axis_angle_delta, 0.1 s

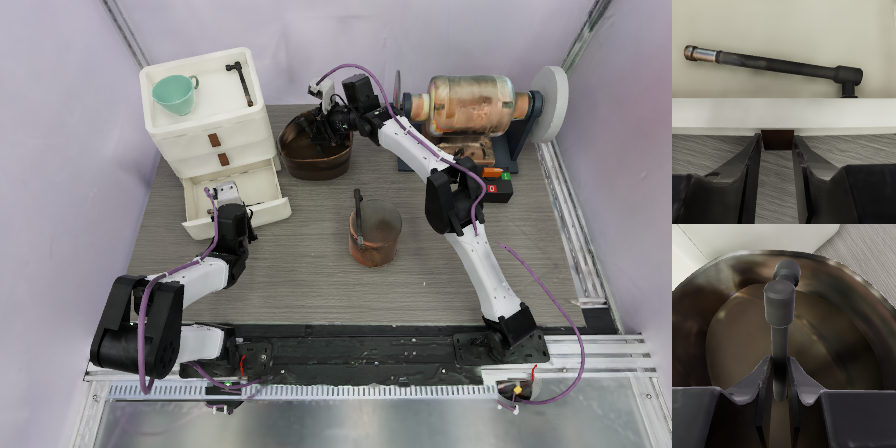R 539 89 119, 36 81 -46, 88 -46 -13, 11. L 324 290 50, 84 20 -50, 23 -97 0, 21. Camera -175 30 909, 49 2 -87, -4 -100 -4

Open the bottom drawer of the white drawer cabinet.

right position: -0.1 0.2 0.8; rotation: 0.56 -0.54 0.63 1.8; gripper: 0.0
left position: -0.2 0.0 -0.2; rotation: 0.41 0.91 -0.07 0.7; gripper: 0.0
